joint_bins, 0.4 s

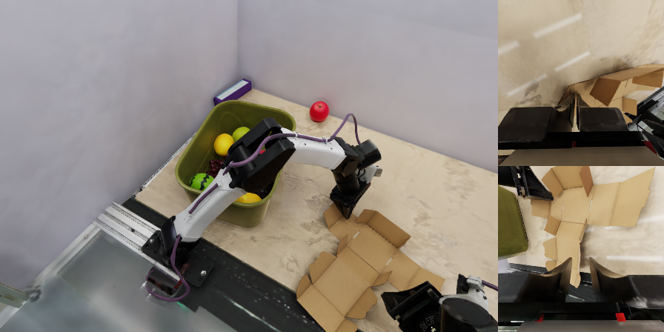R joints 37 16 17 -42 11 49, 149 -200 92, 70 29 -65, -9 -87 -49, 38. L joints -38 135 105 -38 16 -24, 363 -53 17, 11 -44 -89, -32 -87 38, 0. Camera -133 13 741, 55 31 -78, 50 -87 1

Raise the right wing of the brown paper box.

146 133 115 144 137 142 113 128 128 128 128 128 128 0
